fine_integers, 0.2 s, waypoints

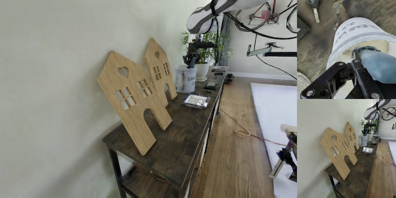R 644 -459 179, 9 -2 -100, 62 79 4, 30. Camera 380 435 363, 53 -73 -42, -82 -57 -6
64380,-45864,17877,9994,28778,131,2997

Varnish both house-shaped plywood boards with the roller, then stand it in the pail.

64660,-46103,17648,9986,28638,92,33
